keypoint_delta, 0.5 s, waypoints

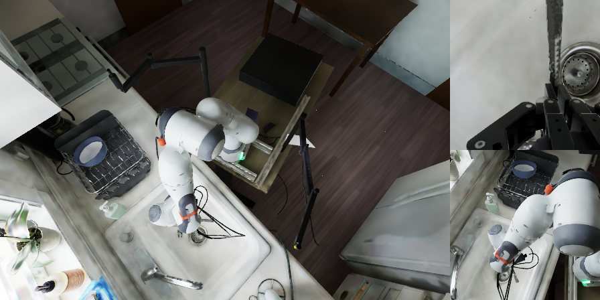R -176 1216 106, 31 95 1, 1 0 -100, 9. Camera 1131, 0 92 39, 100 0 0

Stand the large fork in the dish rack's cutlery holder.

R479315522463509486457509504
